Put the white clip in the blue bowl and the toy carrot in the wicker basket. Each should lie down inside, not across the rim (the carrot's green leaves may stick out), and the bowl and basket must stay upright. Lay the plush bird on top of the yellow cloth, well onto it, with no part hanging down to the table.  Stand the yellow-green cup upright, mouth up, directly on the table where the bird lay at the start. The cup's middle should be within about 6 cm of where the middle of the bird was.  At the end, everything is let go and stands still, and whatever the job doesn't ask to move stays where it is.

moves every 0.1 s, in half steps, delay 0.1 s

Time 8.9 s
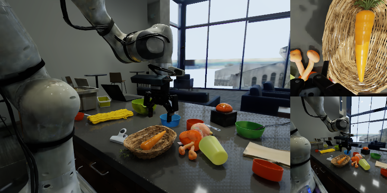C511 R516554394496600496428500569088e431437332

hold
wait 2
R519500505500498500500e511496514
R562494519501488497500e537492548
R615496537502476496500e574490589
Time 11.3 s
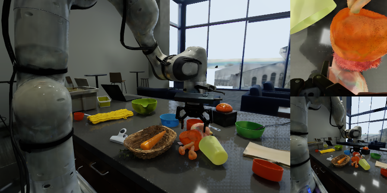C511 R554574406499600500410499545088e465443362

R501532502
R500532500
R500528500
R499508503500500500460
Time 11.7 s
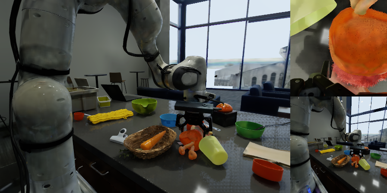C511 R554581407499600500410500545088e469445365

R500500500500500500460
R500498500500500500460
R500498500500500500460
R500498500500500500460
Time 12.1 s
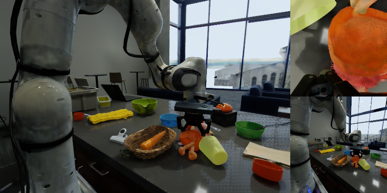C511 R554582407499600500410500544064e470445365

R499500498500500500460
R499498498500500500460
R499498498500500500460
R499484498
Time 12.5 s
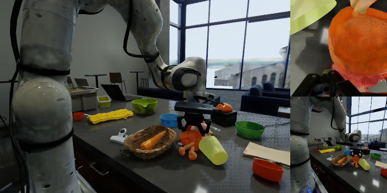C511 R554582407500600500410500544061e469445365

R500472500
R498446501
R498434501
R489420509498502501490
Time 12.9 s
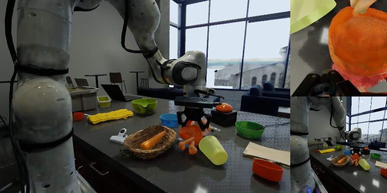C511 R554574407500600500410500544061e465443362

R478418518
R466422532497504499490
R457430537
R474464522
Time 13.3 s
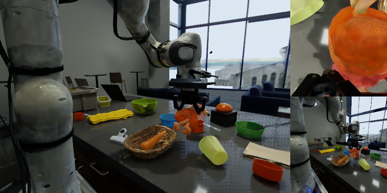C511 R549557412500600499411500546061e457439357

R494492506
R506508494
R503504501
R500498504
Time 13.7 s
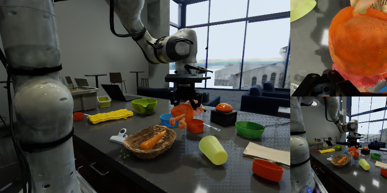C511 R546555413500600498412500547061e454438356

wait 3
R498500508e501500502
R490498534500502500490e502502508
R475496571499504498490e504504519
R456496603499504498490e506506526
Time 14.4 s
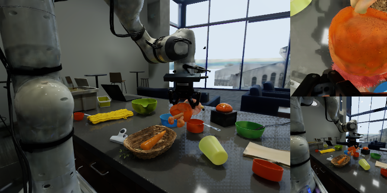C511 R545554418500600499412501547061e454439358

R442496622497506499490e506508534
R425494637497506499490e506510541
R404492652497506499490e502512547
R378492656499508498490e495512550
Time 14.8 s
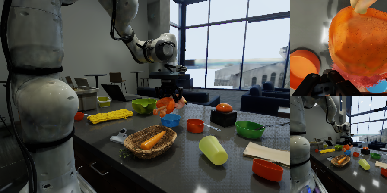C511 R530553446501600498414502551061e455440365

R364494650499508498490e488514551
R347496642500508500490e485516553
R332496632500510500490e482516552
R324494616500510500490e476516547
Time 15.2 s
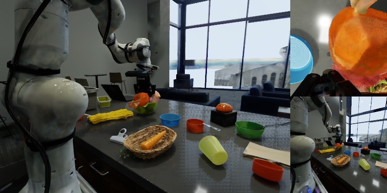C511 R498552478501600499417501556061e452443376

R327492596500508500490e472516542
R338494575500506500490e471516538
R354496556500506500490e473514532
R379498539501506502490e478512525
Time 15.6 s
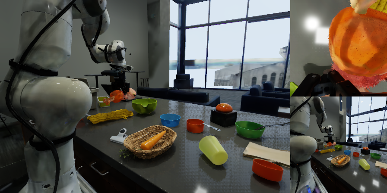C511 R460551498500600500420500560061e446446384

R412498524e482508517
R452498512e490506511
R486498504e497504506
hold
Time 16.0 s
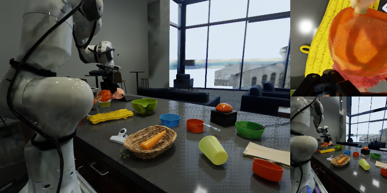C511 R444551502499600500421499562061e443448387

hold
hold
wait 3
R503530498500502500490
R505560497
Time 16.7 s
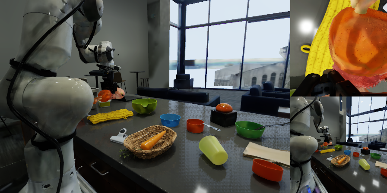C511 R444551502500600500421500562061e443448388

R506556499
R504550500
R504548495499502498490
R503544498
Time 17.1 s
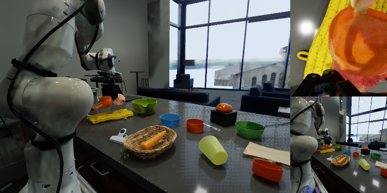C511 R445562501500600499422500562060e444450391

R504538502
R501528502
R502530499
R501528502
